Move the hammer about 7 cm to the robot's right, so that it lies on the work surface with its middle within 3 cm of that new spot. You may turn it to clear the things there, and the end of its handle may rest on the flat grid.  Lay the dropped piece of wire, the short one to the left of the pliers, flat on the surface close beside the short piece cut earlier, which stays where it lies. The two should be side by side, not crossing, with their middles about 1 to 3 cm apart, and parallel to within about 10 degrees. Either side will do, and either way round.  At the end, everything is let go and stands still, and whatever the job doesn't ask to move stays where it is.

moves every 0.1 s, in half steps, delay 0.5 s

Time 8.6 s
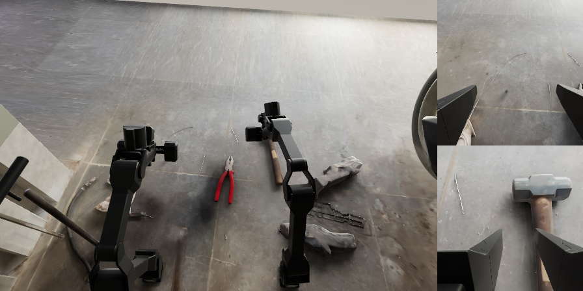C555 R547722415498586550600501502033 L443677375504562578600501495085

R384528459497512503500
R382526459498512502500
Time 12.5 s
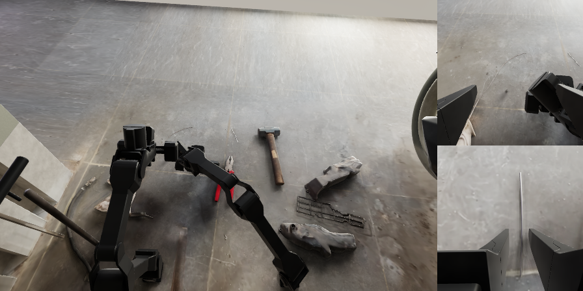C555 R478746391511588546598497481020 L443677375504562578600501495085

hold
R502490500
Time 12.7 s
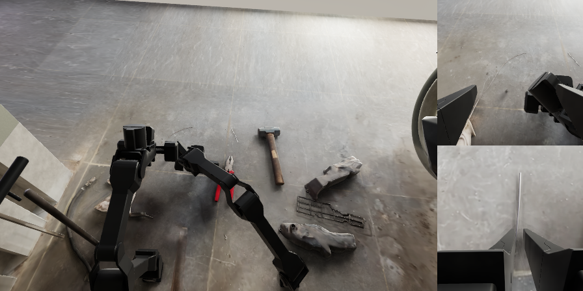C555 R477746392510588547598499481000 L443677375504562578600501495085

R502476500
R506464507502498500500
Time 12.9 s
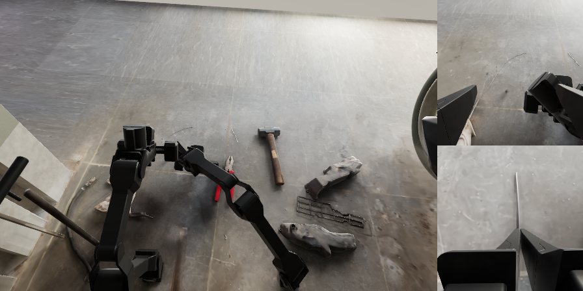C555 R477746392510588547598499481000 L443677375504562578600501495085

R507456513504496501500
R511450522505492503500
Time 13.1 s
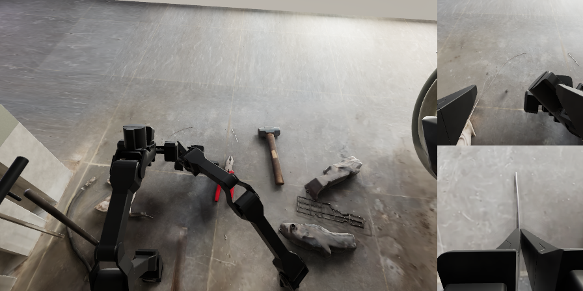C555 R477746392509588547598499481000 L443677375504562578600501495085

R516450527505490503500
R508466517505494503500
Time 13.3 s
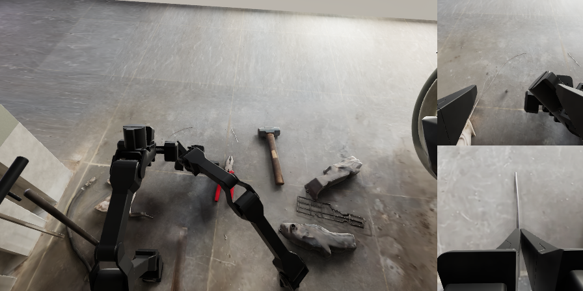C555 R478746391511588546598498481000 L443677375504562578600501495085

R497482505
R492492500
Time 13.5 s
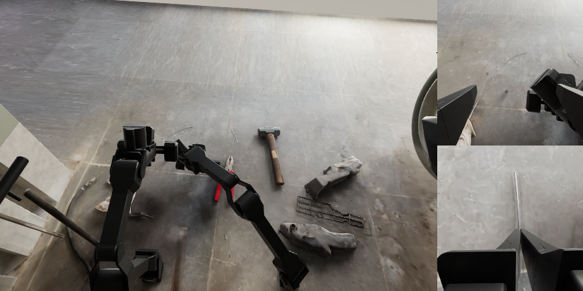C555 R479744392512588545598497481000 L443677375504562578600501495085

R496492501
R496492501
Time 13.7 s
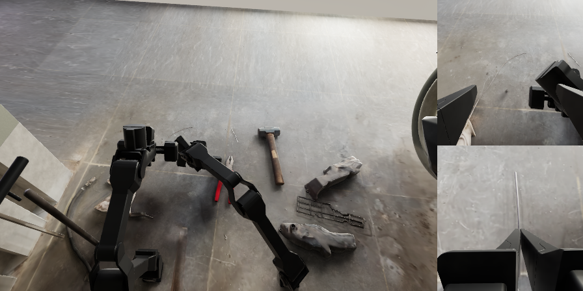C555 R481740394510588547599497484000 L443677375504562578600501495085

R496492501
R496492501
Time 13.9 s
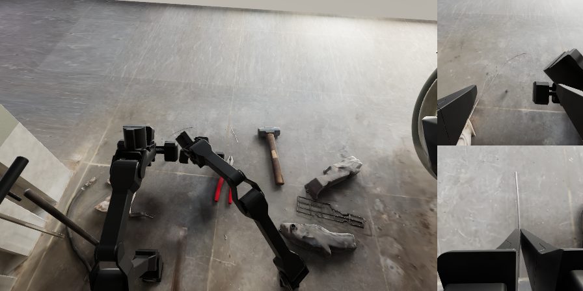C555 R482737396509587548599498485000 L443677375504562578600501495085

R498494500
hold
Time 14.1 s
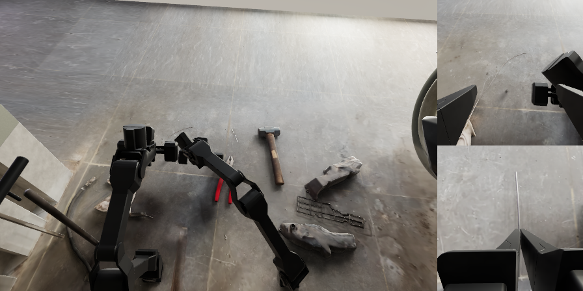C555 R482737395509587548599498486000 L443677375504562578600501495085

hold
hold
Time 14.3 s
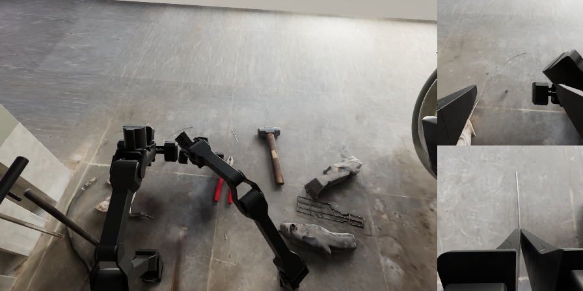C555 R482737396509587548599498486000 L443677375504562578600501495085

hold
R525500529502490500500
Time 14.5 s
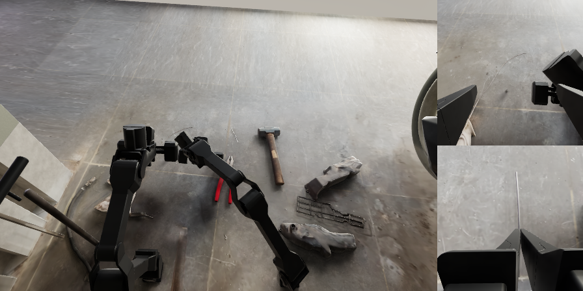C555 R482736396508587548599498486000 L443677375504562578600501495085

R552502556506480501500
R578504581510472500500
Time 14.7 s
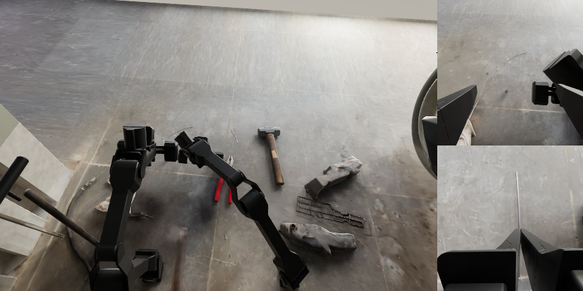C555 R482736396508587548599498486000 L443677375504562578600501495085

R586504589512470499500
R587504593513468501500
R587504593513468501500
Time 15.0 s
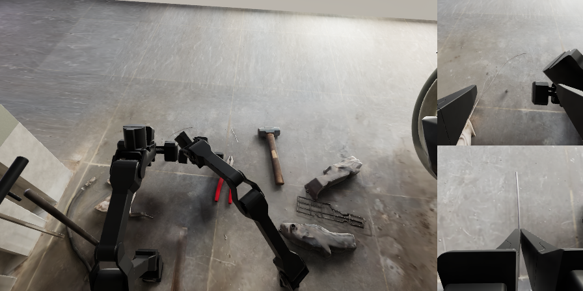C555 R482736397507587549599499487000 L443677375504562578600501495085

R583506585512470499500
R575510577512470499500
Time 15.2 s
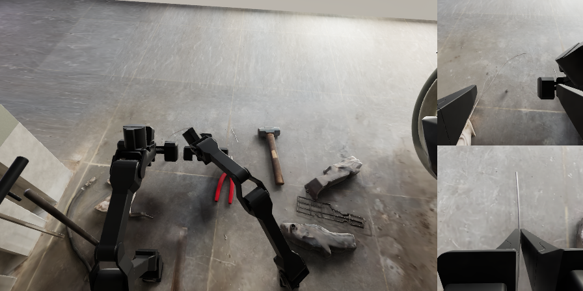C555 R488737403503586551600499494000 L443677375504562578600501495085

R549522552508480500500
R530534534504488501500
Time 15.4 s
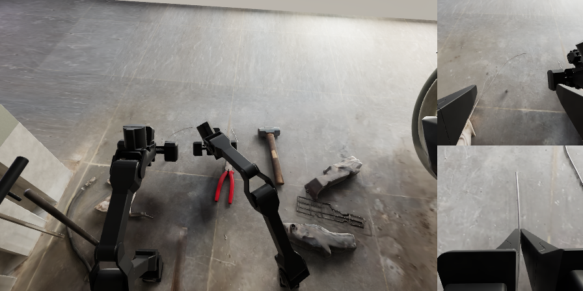C555 R497737412497584554600500505000 L443677375504562578600501495085

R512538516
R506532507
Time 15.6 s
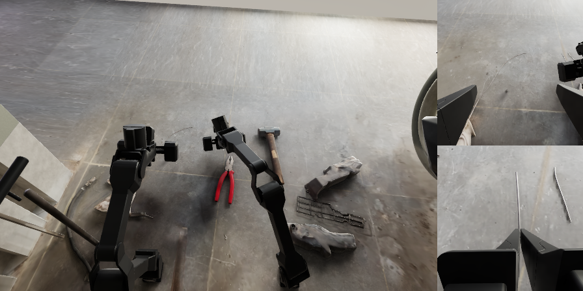C555 R508738423489581558598501518000 L443677375504562578600501495085

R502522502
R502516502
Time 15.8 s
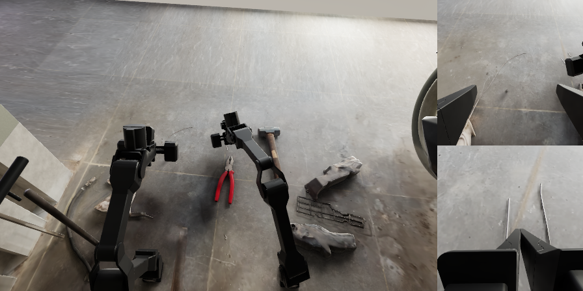C555 R514739429483579559596500527000 L443677375504562578600501495085

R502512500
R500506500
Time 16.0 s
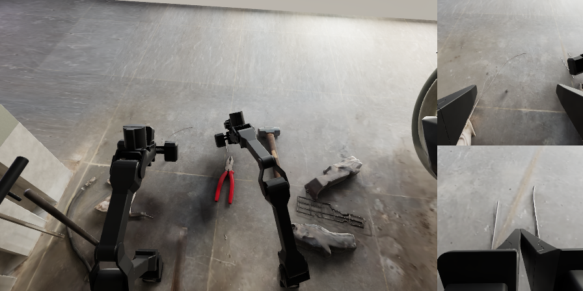C555 R514743431482579559596500529000 L443677375504562578600501495085

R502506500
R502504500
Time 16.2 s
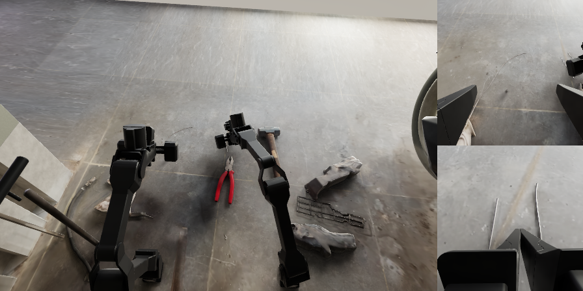C555 R515745431482578559596500529000 L443677375504562578600501495085

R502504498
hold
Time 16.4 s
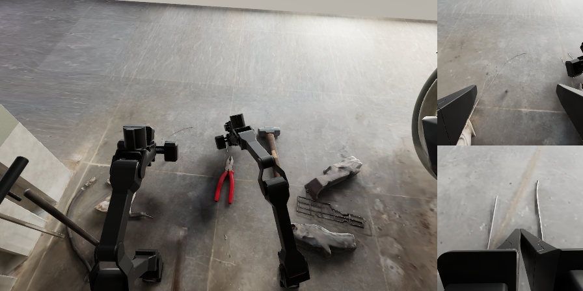C555 R515746431482578559596500529000 L443677375504562578600501495085

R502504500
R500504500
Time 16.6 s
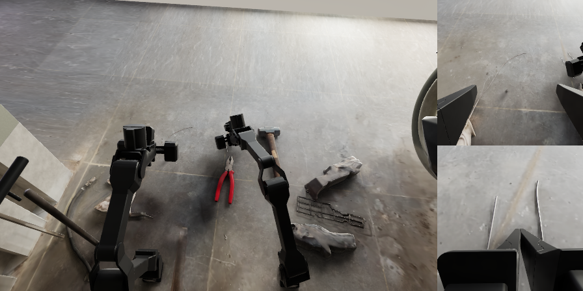C555 R515746431482578559596500529000 L443677375504562578600501495085

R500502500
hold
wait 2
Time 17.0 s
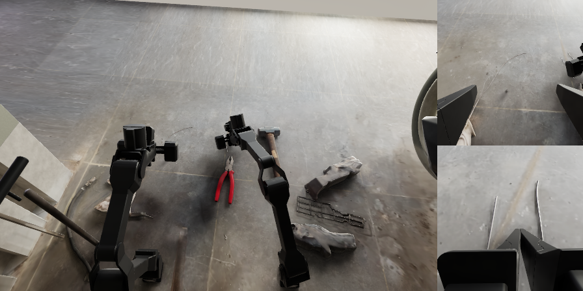C555 R515746431482578560596500529000 L443677375504562578600501495085

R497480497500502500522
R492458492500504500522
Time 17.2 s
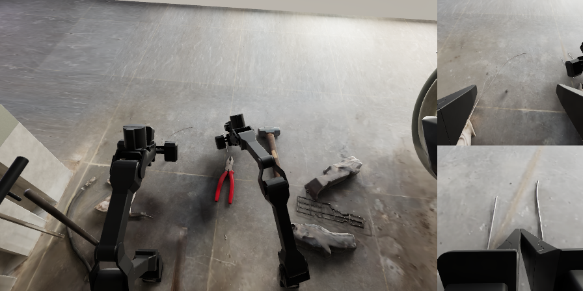C555 R515746431482578559596500529000 L443677375504562578600501495085

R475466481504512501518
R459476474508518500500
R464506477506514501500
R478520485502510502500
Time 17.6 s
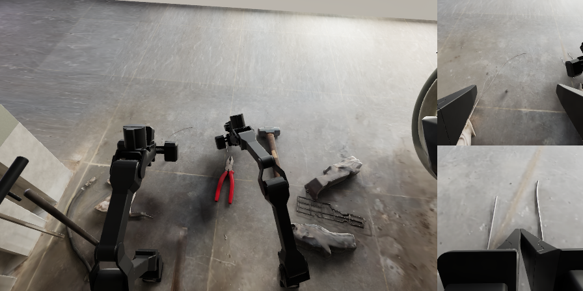C555 R515746431482578559596500529002 L443677375504562578600501495085

R493518495
R496514499
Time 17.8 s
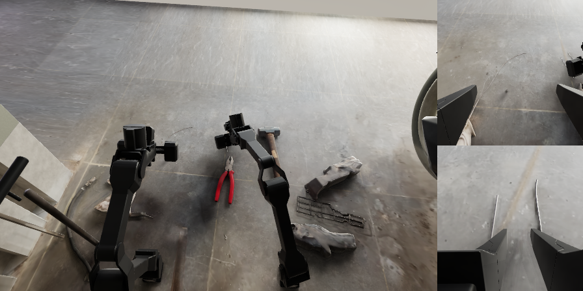C555 R514743430484579559596500527023 L443677375504562578600501495085

R498512500
R500510500
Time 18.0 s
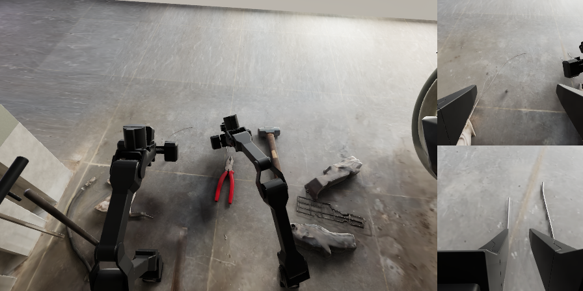C555 R510742427487577562598499521021 L443677375504562578600501495085

R500504500
hold
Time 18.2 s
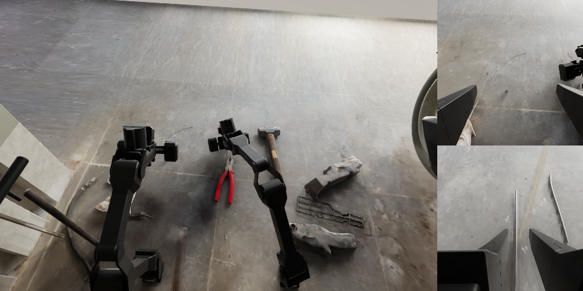C555 R508745426489577563598499517021 L443677375504562578600501495085

hold
hold
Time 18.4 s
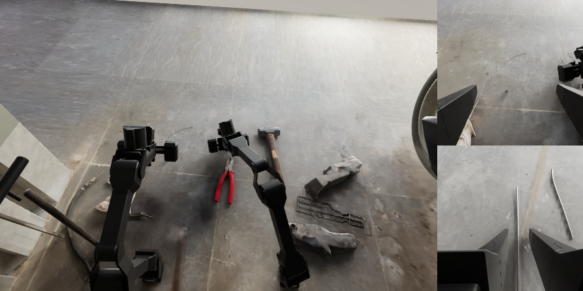C555 R508746426489577563598500517021 L443677375504562578600501495085

hold
hold
